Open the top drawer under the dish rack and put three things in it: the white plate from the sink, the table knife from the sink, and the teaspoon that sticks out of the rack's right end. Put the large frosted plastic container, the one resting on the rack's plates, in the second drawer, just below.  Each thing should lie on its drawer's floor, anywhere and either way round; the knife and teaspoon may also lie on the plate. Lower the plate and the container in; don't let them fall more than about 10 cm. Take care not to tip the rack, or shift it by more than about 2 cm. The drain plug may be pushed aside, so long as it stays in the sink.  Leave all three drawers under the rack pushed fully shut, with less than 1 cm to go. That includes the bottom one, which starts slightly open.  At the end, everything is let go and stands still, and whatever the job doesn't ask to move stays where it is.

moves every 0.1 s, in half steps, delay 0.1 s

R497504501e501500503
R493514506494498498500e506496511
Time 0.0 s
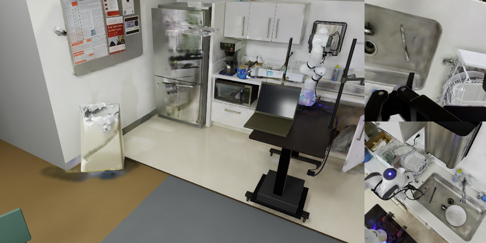C527 R894710999508596525405499531088e830632911

R484530513487496495500e514492523
R472548521478492489500e523488539
R463566528471490482500e531486558
R453580537464488477500e535484574
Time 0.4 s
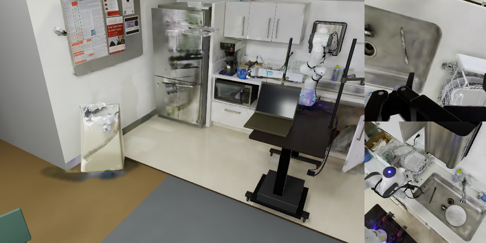C527 R891715999509598520404503528088e831631914

R446590543461484469500e536484594
R439596551460482465500e535488611
R433600559461478458500e531492627
R424602566463474453500e523498641
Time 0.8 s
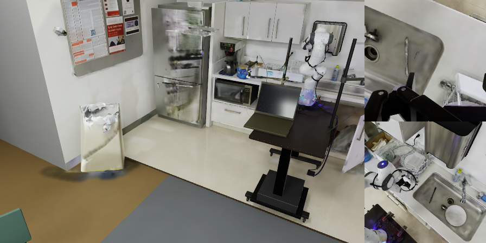C527 R881729999523597504404522517088e835630925

R413604573468468446500e511506651
R400606578475462443500e495516657
R386610581483458441500e479528660
R370612584490452444500e465538658
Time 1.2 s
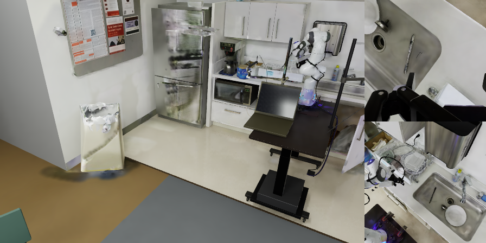C527 R866746999547588497412547494088e837630944

R353614581497448447500e452550653
R338616577507444451500e436560644
R324618569513440456500e421568632
R311622558517438464500e411576620
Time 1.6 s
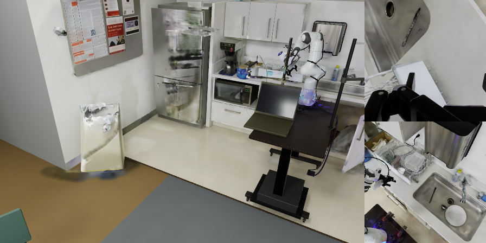C527 R842764999566574513432567470088e830636963

R302622542520436471500e405582604
R298620525521438480500e402584588
R301618509522440487500e403584571
R311610493521444496500e407582555
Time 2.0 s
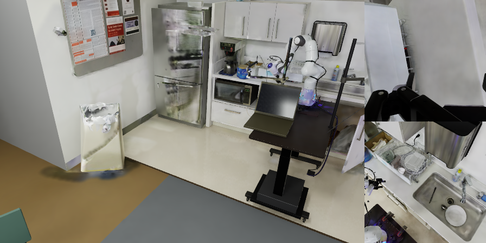C527 R811783999565563542454577456088e817646977

R326602482520448499500e414578543
R348588476516456502500e425570532
R373574477514464503500e439560523
R402556482511472504500e452548517
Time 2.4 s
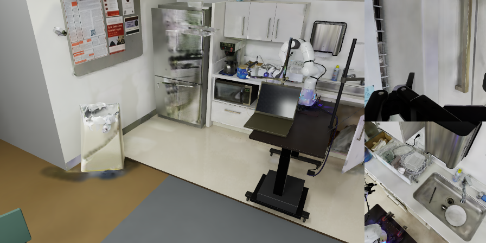C527 R785799999550559563467580451088e804656983

R434536493509482504500e468534511
R464516505507490503500e484520509
R482502512506496500500
R491496516506498500500
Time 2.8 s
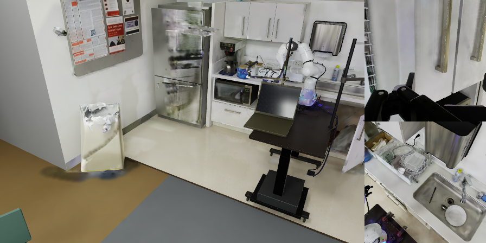C527 R775805999543559568470581449088e799661985

R494494515
R495496513
R497496512
R496498509
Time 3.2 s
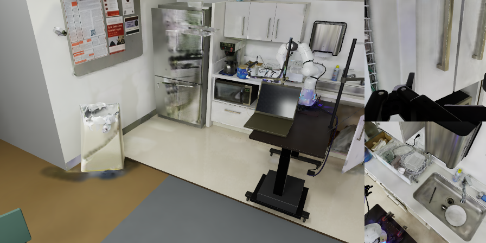C527 R774805999543558569470581450088e799661985

R498500506
hold
hold
hold
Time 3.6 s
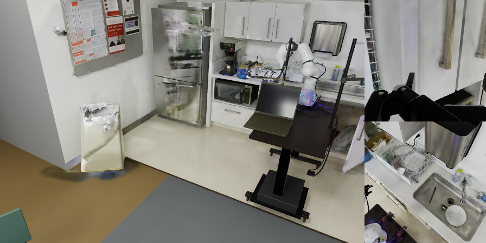C527 R774805999542557570470582451088e799662985

hold
hold
R509518514500500500460
R519538529500500500460
R527558541498500499460
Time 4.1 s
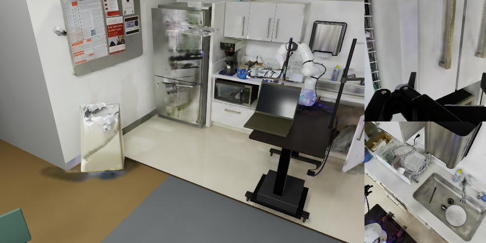C527 R774805999542557571471582451079e799663986

R534572550498502499460
R533578552497502501467
R529580552497500503477
R526580553497500503487
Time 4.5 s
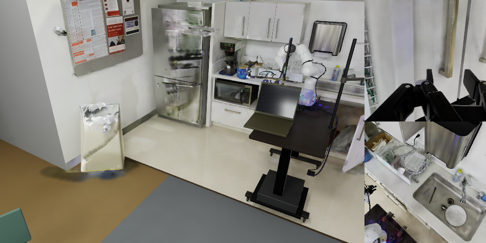C527 R779813999543556571471583452041e798670991

R526576553
R524568553
R521560549494500504500
R519550544494500504500
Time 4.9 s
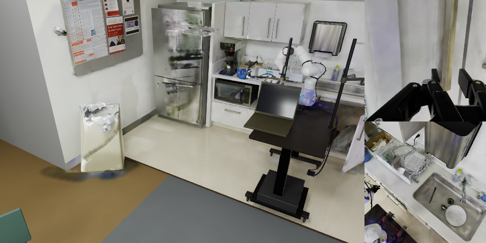C527 R784822999543555571471583453032e799678996

R512536530
R509528525
R507524520
R507522520
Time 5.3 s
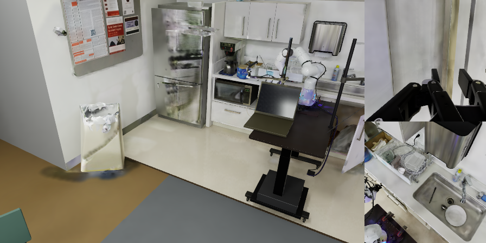C527 R786827999543556571470583453032e800683999

R508522518
R508522518
R509520516
R509520516
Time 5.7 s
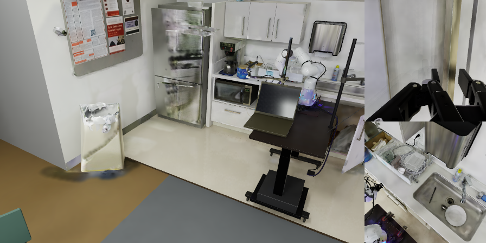C527 R787829999543556571470583453032e800685999

R507518514
R504514510
R501512507496496500500
R500508504496496500500
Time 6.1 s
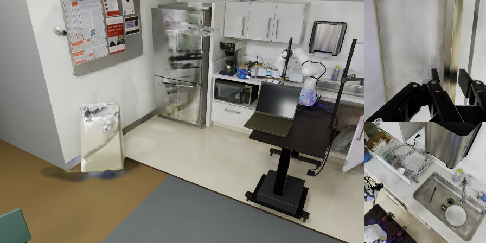C527 R788830999543556571470583453032e800686999

R501508503496496500500
R501506503
R501506503
R501504503
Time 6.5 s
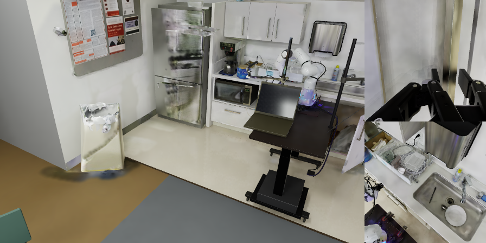C527 R788831999543556571470583452032e800686999

hold
hold
hold
hold
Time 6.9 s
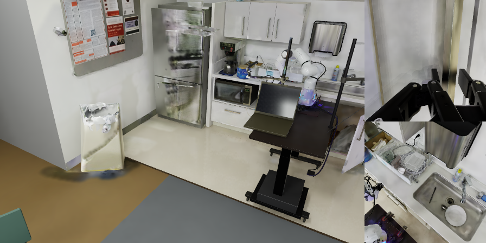C527 R788832999542557570470582451032e801686999

hold
R498498499500500500468
R498498499500500500468
R498498499500500500472
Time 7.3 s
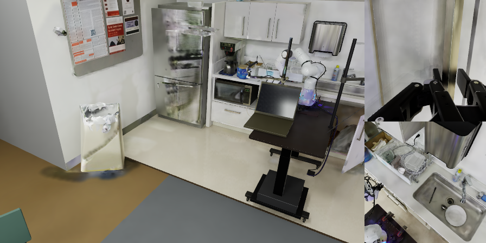C527 R788832999542557570470582451024e801686999

R498498499500500500481
R499500497500500500482
R499500497500500500482
R492500488
R486500477
R472500452
R456500426
R442500403
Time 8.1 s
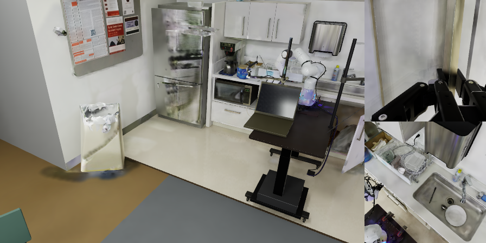C527 R788832999542557570471582451018e800686999

R430500384
R424500373
R422500372
R425500375
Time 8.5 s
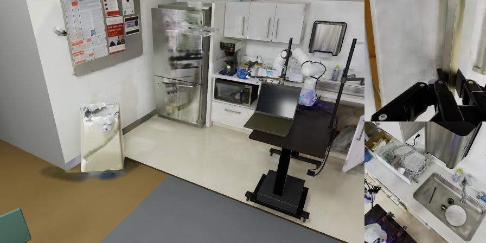C527 R782832999543556571472583451018e796686998

R427500380
R429500386
R432500389
R437500395
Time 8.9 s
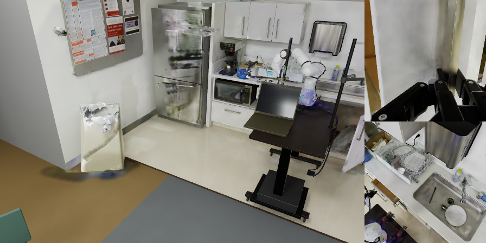C527 R773832999543556571472583451018e790685993

R442500403
R448500415
R461500437
R467500448
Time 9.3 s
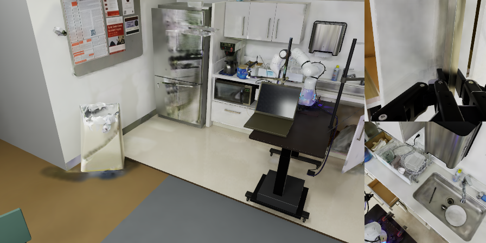C527 R767832999542557571472582451018e786685990

R472500457
R473500459
R475500460
R474500457
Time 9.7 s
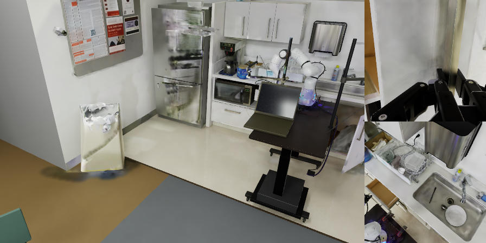C527 R764832999542557571472582450018e785685989

R474500457
R472500457
R472500457
R476500462
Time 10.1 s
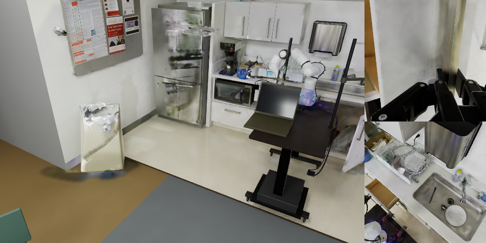C527 R763832999542557571472582450018e784685988

R480500468
R483500474
R486500477
R487500480
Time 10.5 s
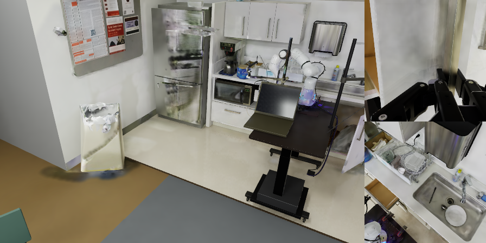C527 R762832999542557571472582450018e783685987

R489500485
R493500491
hold
hold
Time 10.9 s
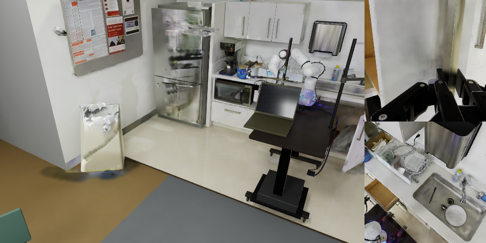C527 R760832999542557570471582450018e782685987

hold
hold
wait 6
R501500503500500500516
R501500503500500500516
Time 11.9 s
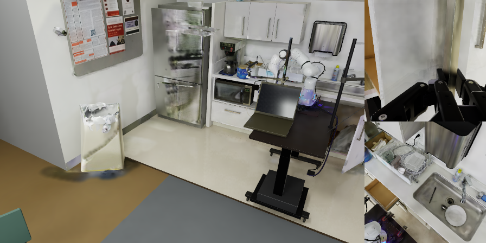C527 R760832999542558570470582451018e782685987

R501500503500500500516
R509500504499500497508
R503468475499502497500
R491434447498504499500
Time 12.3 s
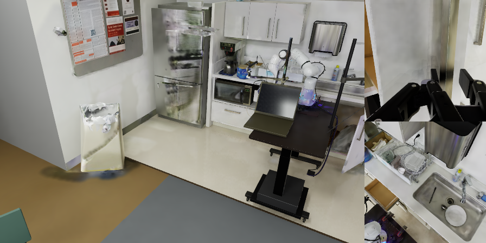C527 R758832999541558570469581451034e782685986

R509392450494514509500
R536352463493520517500
R548370487495516513500
R584368499491520518500
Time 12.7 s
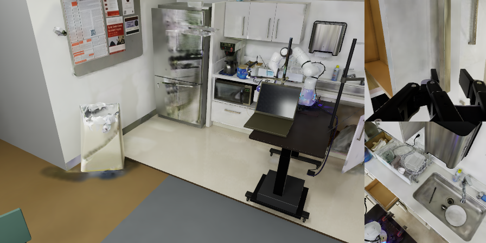C527 R755822999543561566462579452034e785677984

R610376501487526521500
R635378496485530526500
R612402495490522520500
R621402493492522520500
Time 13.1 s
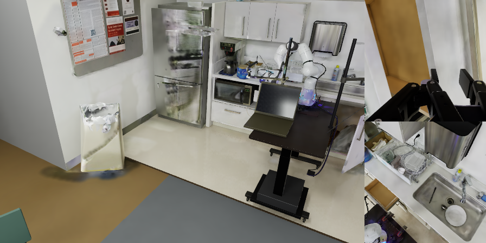C527 R765807999544569557447571454034e797660982

R628402487491524522500
R642396486490528526500
R617414489493520519500
R625408490493518519500
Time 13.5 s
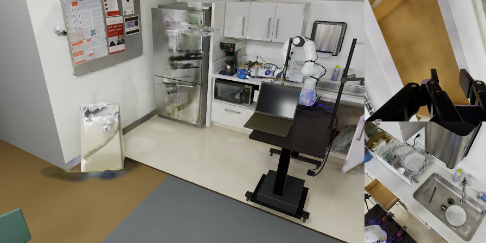C527 R779797999543577547433562459034e811647975

R629406485492520520500
R643398486488524523500
R618414489493516517500
R622408491495516517500
